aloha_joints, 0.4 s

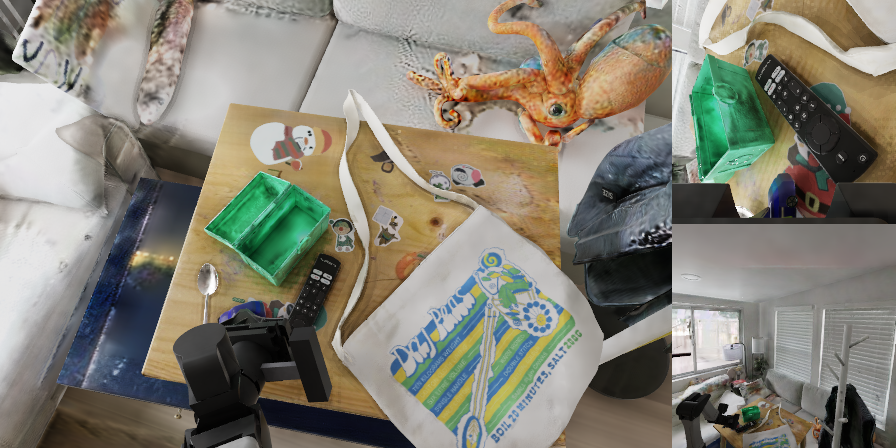R joints 38 84 25 16 26 90, 299 187 32, 79 6 -61, -54 -42 -73, 20. Camera 150 0 750, 42 14 -90, 31 -95 0
[0.655, 1.472, 0.441, 0.282, 0.448, 1.568, 0.27]

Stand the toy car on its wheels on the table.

[0.656, 1.453, 0.447, 0.237, 0.478, 1.553, 0.00]
